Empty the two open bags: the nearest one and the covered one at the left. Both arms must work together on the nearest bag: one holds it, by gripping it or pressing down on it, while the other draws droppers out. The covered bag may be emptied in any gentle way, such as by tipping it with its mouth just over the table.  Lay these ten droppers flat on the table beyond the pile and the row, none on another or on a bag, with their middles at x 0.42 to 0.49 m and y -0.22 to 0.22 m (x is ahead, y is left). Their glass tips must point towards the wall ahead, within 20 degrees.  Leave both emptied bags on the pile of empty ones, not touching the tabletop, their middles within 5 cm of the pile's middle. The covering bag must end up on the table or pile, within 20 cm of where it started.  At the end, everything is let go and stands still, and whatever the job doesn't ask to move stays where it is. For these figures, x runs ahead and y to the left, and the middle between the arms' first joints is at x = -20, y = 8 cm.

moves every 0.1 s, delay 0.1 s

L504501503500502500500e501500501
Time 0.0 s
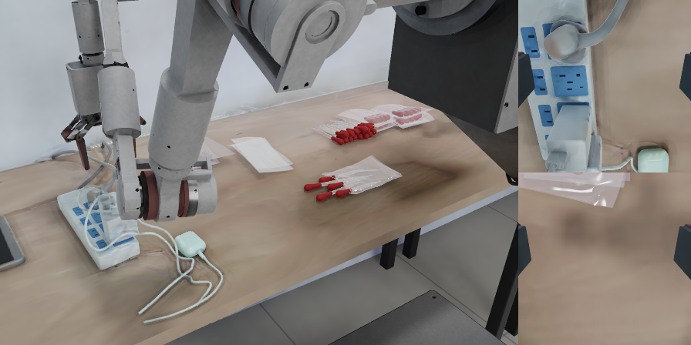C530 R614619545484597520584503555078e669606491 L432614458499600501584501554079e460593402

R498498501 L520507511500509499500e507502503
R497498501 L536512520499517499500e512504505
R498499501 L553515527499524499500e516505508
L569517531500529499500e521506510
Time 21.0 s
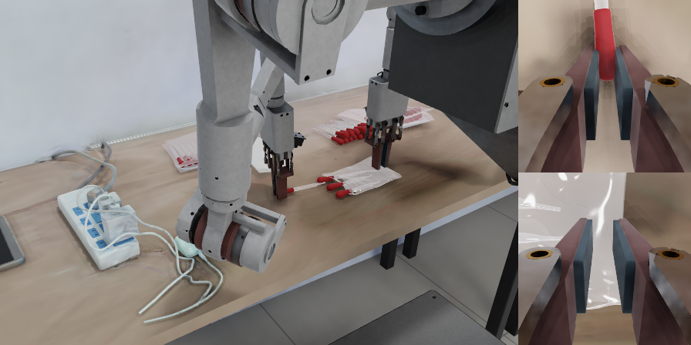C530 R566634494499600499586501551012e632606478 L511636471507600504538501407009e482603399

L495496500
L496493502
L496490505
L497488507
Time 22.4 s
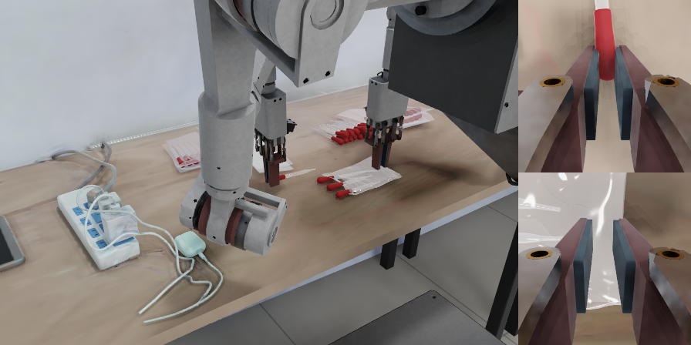C530 R566634494499600499586501551012e632606478 L507632477507600504548500412009e482600405

L484498536500476502500e498487524
L481496539500474502500e499484526
L479495541500472501500e499482528
L479494543501470501500e499480529
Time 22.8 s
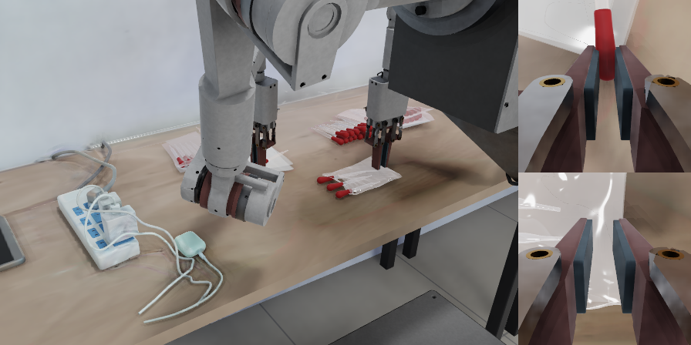C530 R566634494499600499586501551012e632606478 L499631492502600505578502437009e482594415

L478492544501469501500e499477530
L479491542501469500500e500476530
L480490540501469500500e501475528
L481489537501470500500e501474527
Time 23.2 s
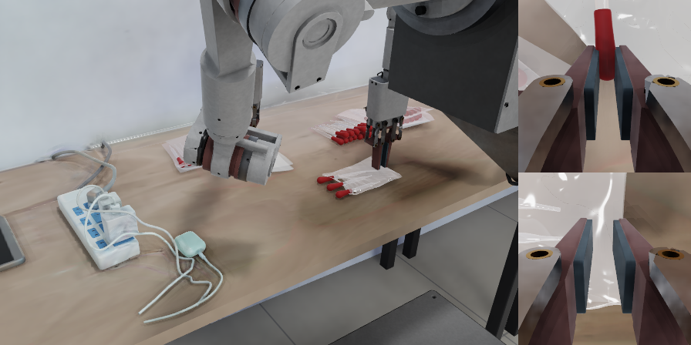C530 R566634494499600499586501551012e632606478 L489628511498600507598503481009e482585427

L482489534501471500500e502474525
L485489531501473499500e503475523
L488490527501476499500e503476521
L490491523501479499500e502478517
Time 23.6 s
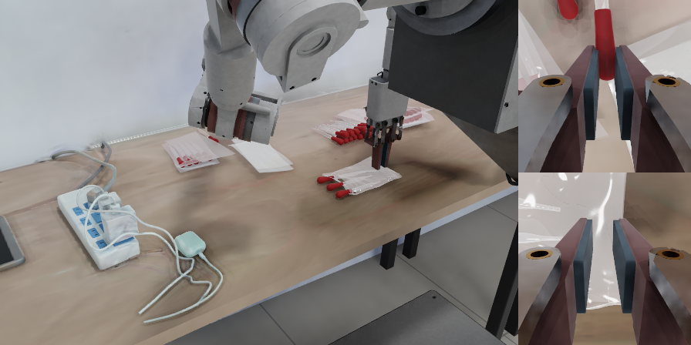C530 R566634494499600499586501551012e632606478 L482624525496600507597502525009e482574438

L492492518501482499500e502481514
L494493514500485500500e502484511
L496495510500489500500e502488509
L498497506501495500500e501494504
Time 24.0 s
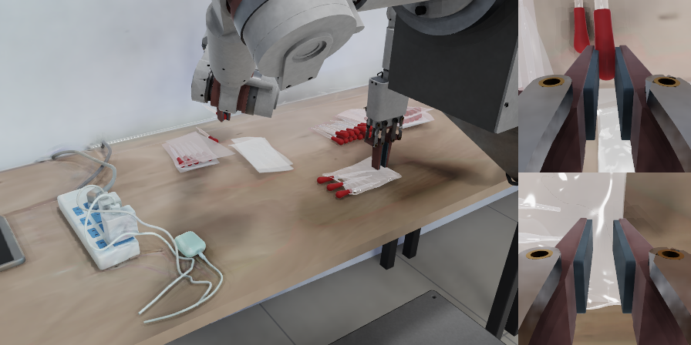C530 R566634494499600499586501551012e632606478 L479621532494600507587501550009e483567443

L499499502e500498501
hold
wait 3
L500506500
L500512500
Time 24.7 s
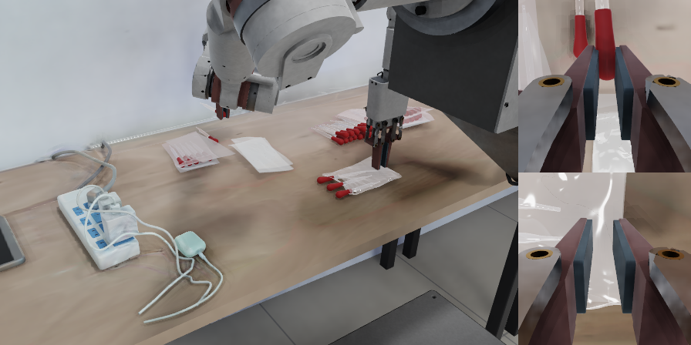C530 R566634494499600499586501551012e632606478 L479621533494600508585501552009e483566444

L500514499e488499498
L500514499e484498497
L497513499
L498509500
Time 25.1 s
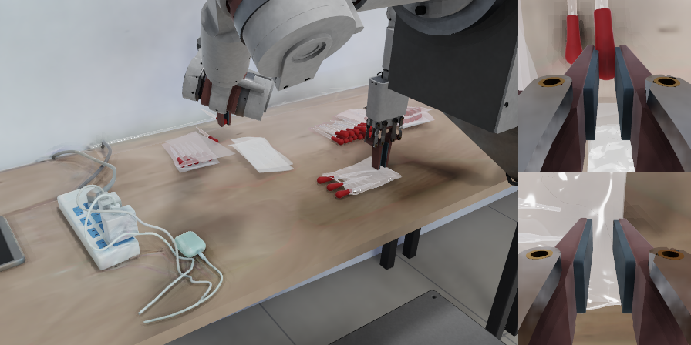C530 R566634494499600499586501551012e632606478 L479626534495599509585500552009e480567443

L500510500
L500513499e488497499
L500514499e485496498
L496513499
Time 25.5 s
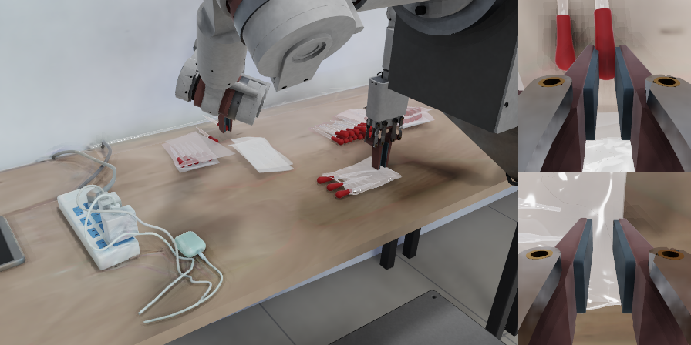C530 R566634494499600499586501551012e632606478 L479631534495600508585500553009e478567442

L499512499
L500510499
L500507499e492495501
L500505500e490494501
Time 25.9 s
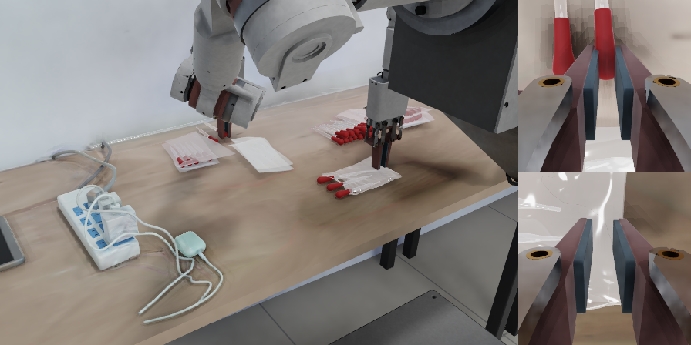C530 R566634494499600499586501551012e632606478 L479635534495599509585500553009e476567442

L497502500499500500510
L498501500499499500510
L499500500500500500507
hold
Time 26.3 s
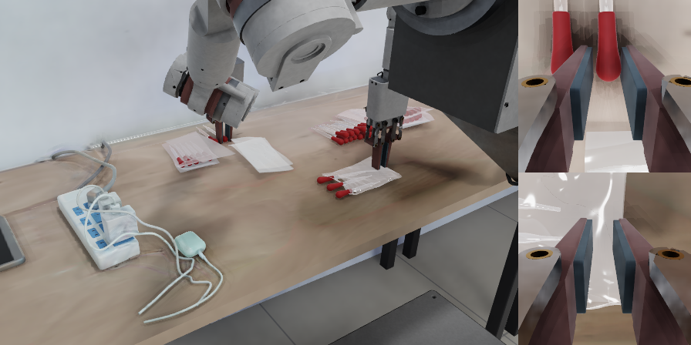C530 R566634494499600499586501551012e632606478 L479637533495600507585500553017e474566442

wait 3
L500494500
L500488500
L500490500
L500490501500500500505
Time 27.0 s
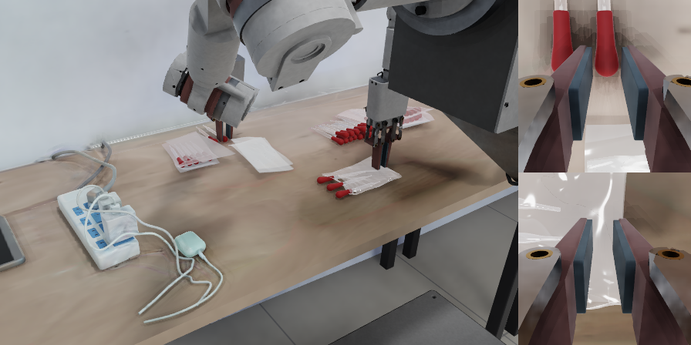C530 R566634494499600499586501551012e632606478 L479635533495600507585501552018e474565442

L500488500500500500505e489491502
L500486500e487490501
L497485500
L500491501
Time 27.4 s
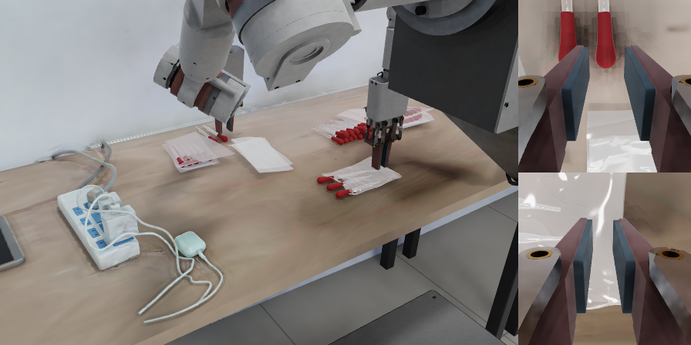C530 R566634494499600499586501551012e632606478 L479629533495600507585500553021e470562443

L500497501
hold
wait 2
L503501498500501500500e501502499
L510503493499506501500e503507497
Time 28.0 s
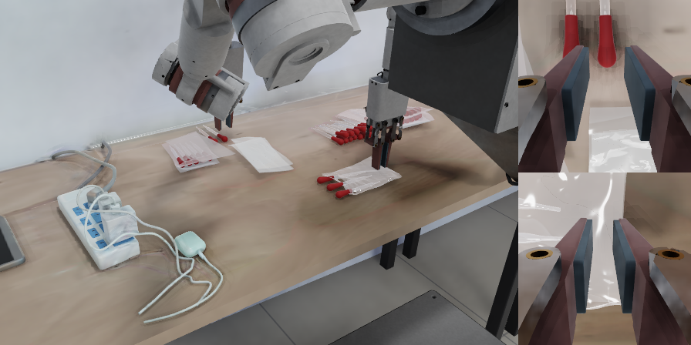C530 R566634494499600499586501551012e632606478 L479627534495600508585500552021e470562443

L520507487498514502500e506514494
L530509480498520502500e509520490
L537510473497524501500e511525487
L544510466497529501500e514528484
